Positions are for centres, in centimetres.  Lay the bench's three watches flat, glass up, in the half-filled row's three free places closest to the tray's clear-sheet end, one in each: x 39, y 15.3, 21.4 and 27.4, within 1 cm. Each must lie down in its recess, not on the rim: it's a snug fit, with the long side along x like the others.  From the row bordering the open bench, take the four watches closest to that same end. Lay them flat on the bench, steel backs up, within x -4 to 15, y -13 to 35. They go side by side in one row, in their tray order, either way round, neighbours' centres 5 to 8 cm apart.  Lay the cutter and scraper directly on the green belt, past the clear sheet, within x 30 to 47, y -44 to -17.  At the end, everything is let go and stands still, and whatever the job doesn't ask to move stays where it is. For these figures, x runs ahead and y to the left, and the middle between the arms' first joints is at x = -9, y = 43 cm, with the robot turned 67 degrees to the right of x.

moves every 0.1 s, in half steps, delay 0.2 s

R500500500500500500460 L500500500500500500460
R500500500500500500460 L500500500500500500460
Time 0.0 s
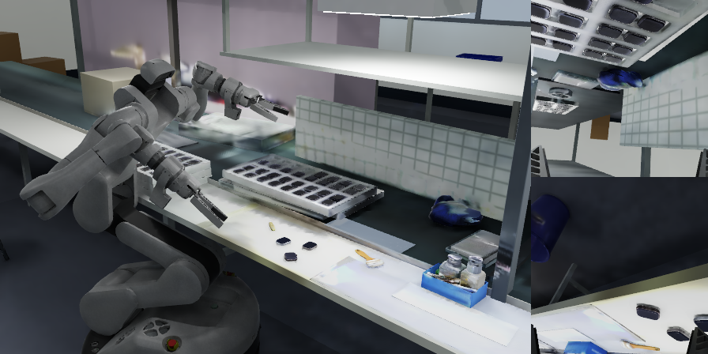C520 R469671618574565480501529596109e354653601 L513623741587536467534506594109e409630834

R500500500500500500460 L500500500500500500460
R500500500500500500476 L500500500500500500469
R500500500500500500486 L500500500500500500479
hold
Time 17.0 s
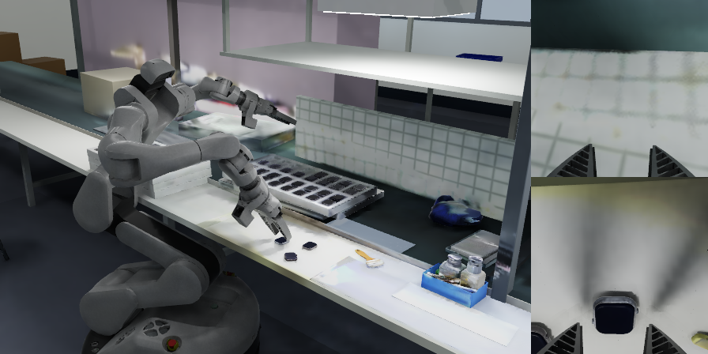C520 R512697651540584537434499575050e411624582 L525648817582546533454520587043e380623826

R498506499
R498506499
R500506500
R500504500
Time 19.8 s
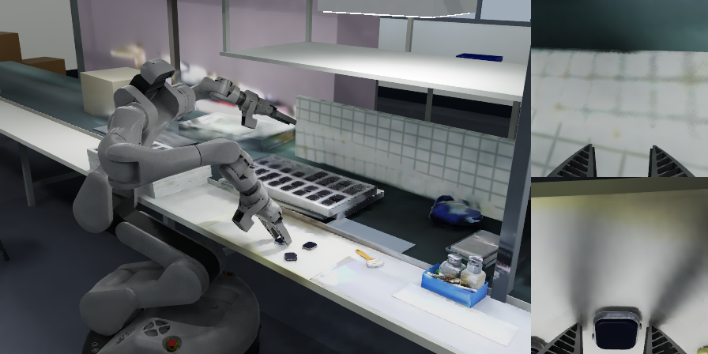C520 R512701651540584537434499575050e410626582 L525648817582546533454520587043e380623826

R499498502500500500492
R499496502500500500492
R499498502500500500492
R499498502500500500492
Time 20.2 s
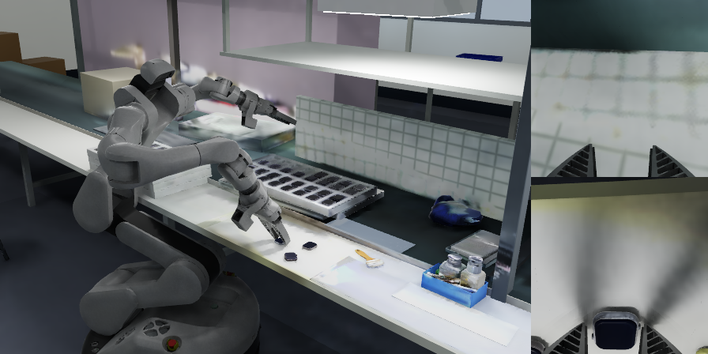C520 R512700651540584536434499575036e410625582 L525648817582546533454520587043e380623826

R500500500500500500492
R500500500500500500492
R500500500500500500495
R500500500500500500506
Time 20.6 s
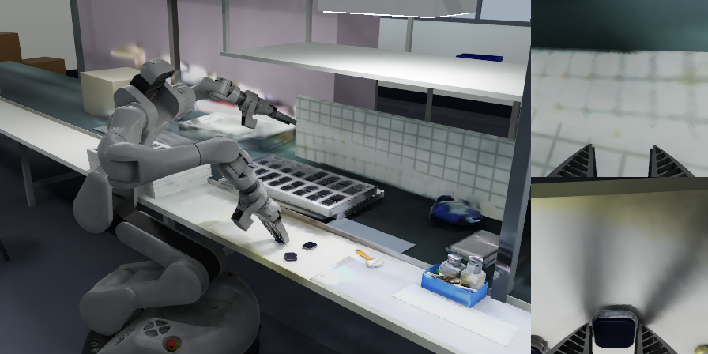C520 R512700651540584536434499575034e410625582 L525648817582546533454520587043e380623826

R515454505
R528410511
R540388510
R540388510
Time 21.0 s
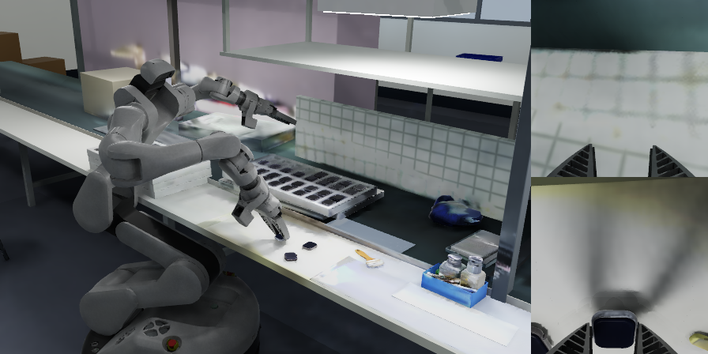C520 R514692652540584536434498575034e414622583 L525648817582546533454520587043e380623826

R541388510
R541388512
R524432509e524448509
R509476504e500470500
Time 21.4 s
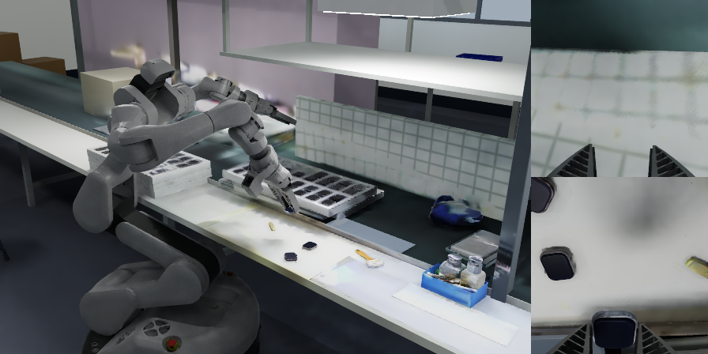C520 R521669654540584536434499575034e424613585 L525648817582546533454520587043e380623826

R506486501
R503496499
hold
hold
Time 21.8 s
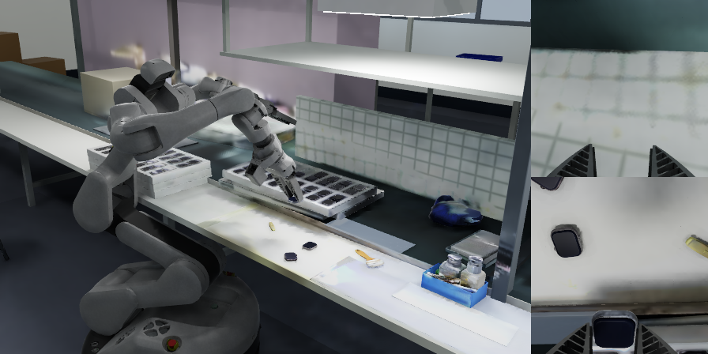C520 R522666655540584536434500575034e427608586 L525648817582546533454520587043e380623826

hold
hold
R505498509e504500502
R517496530501498498500e522498510
R532492563503494497500e545496523
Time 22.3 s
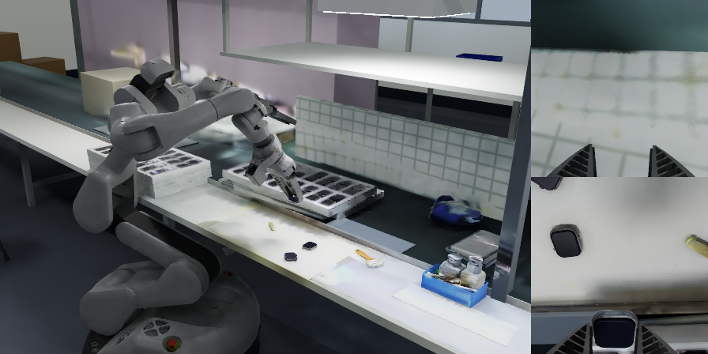C520 R523666655540584536434499575034e428608587 L525648817582546533454520587043e380623826

R546490596505490498500e566492539
R553490624505488498500e582488556
R553490648505488498500e591486571
R549492666503488497500e592484587
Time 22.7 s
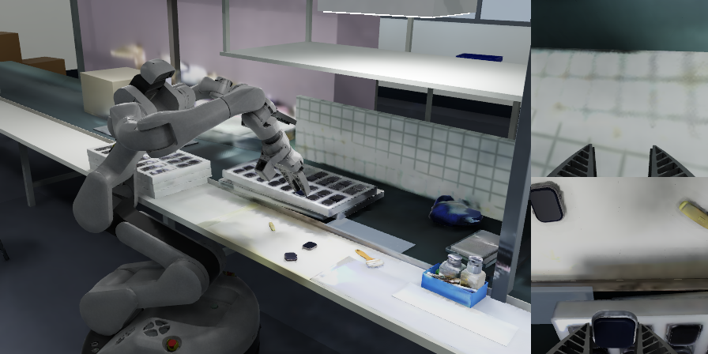C520 R531665672539582541430498572034e439606594 L525648817582546533454520587043e380623826

R540496680503488497500e590484601
R529500685501488498500e583486611
R516506684501490498500e572488620
R503510678499492497500e557490619
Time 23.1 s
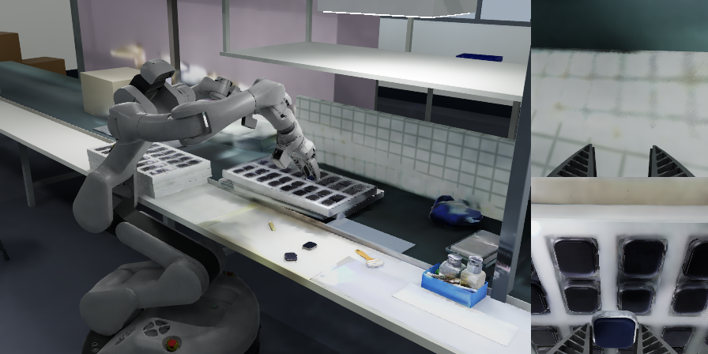C520 R541665711537581546425497566034e457603615 L525648817582546533454520587043e380623826

R495514663498492499500e543492617
R486514644498492499500e532494607
R484514616497496497500e519496588
R484512587e511498567
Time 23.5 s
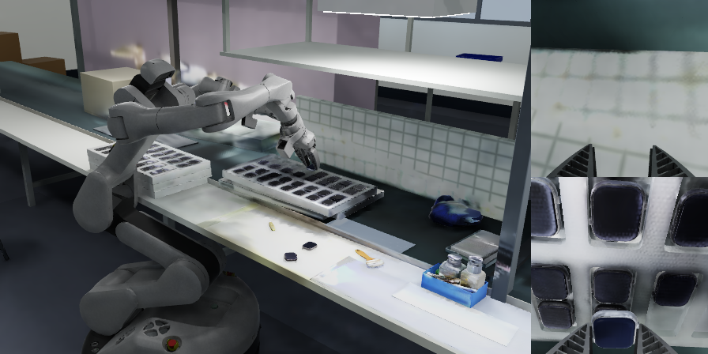C520 R540667741536581546423498563034e466602635 L525648817582546533454520587043e380623826

R488508554e506498545
R494502522e501498521
R499500506
hold
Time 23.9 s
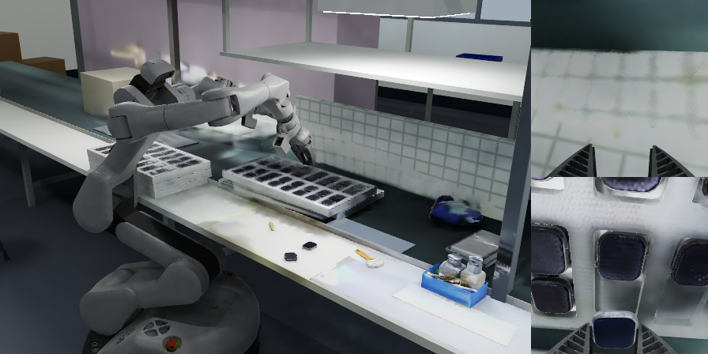C520 R538669750537581546422499563034e467602643 L525648817582546533454520587043e380623826

hold
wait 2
R500512500
R499524497
R499532497
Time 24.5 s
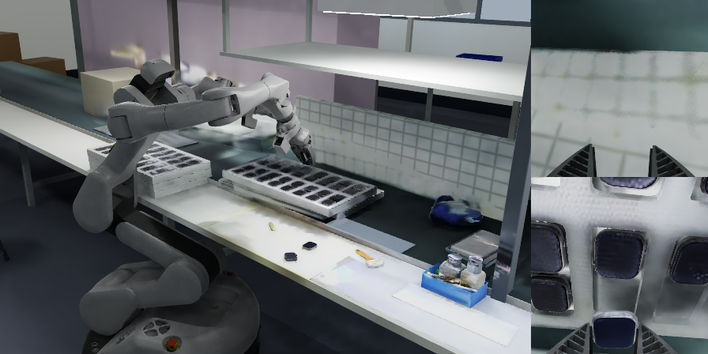C520 R538669750537581546422499563034e467602644 L525648817582546533454520587043e380623826

R501524498
R500516500
R501512498
R501510498498498499515
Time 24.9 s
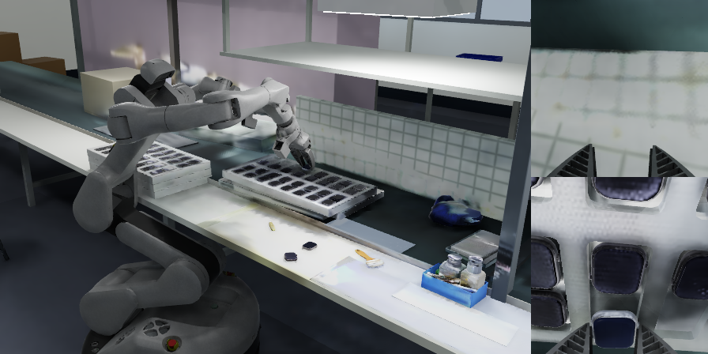C520 R538673750536581546422499563034e467604643 L525648817582546533454520587043e380623826

R501506498498498499515
R498504499500500500509
R499504497
hold
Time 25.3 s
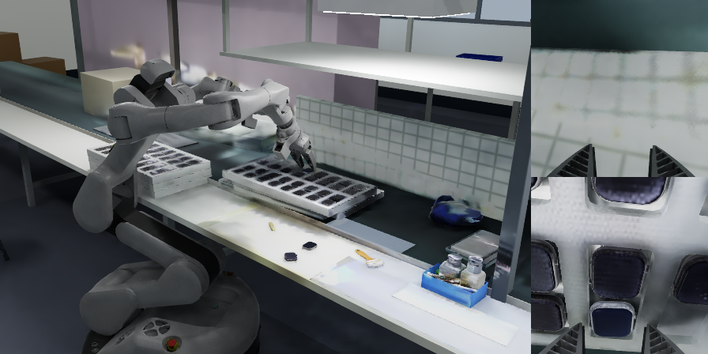C520 R538674750537581546422500563047e467605643 L525648817582546533454520587043e380623826

hold
R483466483
R469430466
R468412454
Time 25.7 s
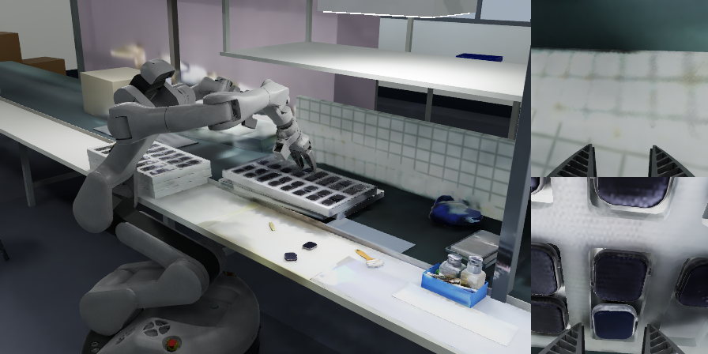C520 R535670748536581547422499563047e467602640 L525648817582546533454520587043e380623826

R469412453
R469412453
R469410453
R469410453
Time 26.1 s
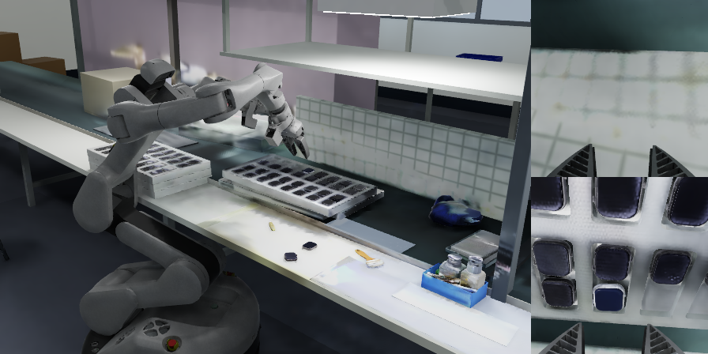C520 R529655741536581547422498563047e464594633 L525648817582546533454520587043e380623826

R468410454
R483446470
R497480488e490474493
R497496497e494484499
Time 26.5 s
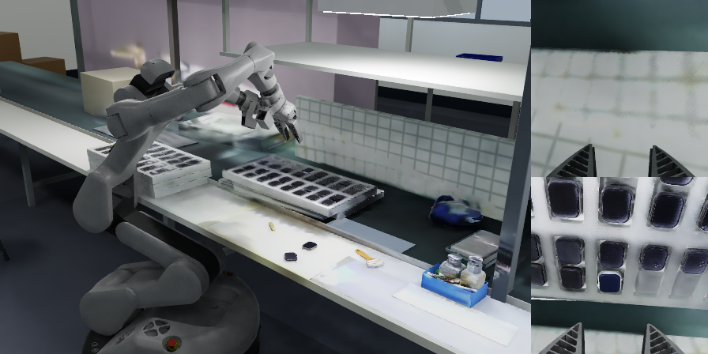C520 R523640733536581547422499563047e460585627 L525648817582546533454520587043e380623826

R500494500
hold
hold
hold
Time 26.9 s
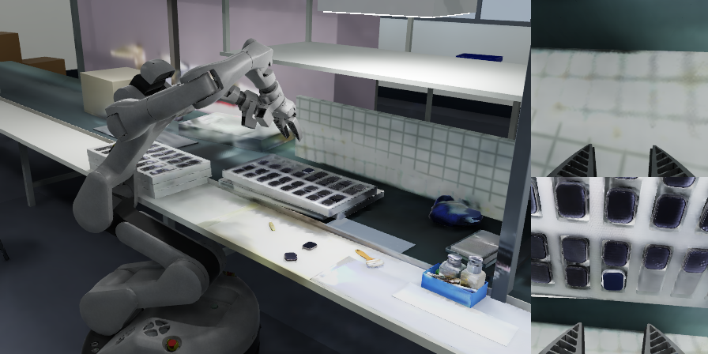C520 R523640733536581546422499562047e459583625 L525648817582546533454520587043e380623826

R508500493e499498497
R531508472501504498500e493500486
R564520439500510496500e487504467
R586526410503514493500e479510451
R599532383504514491500e470514436
R598542356504514491500e461516427
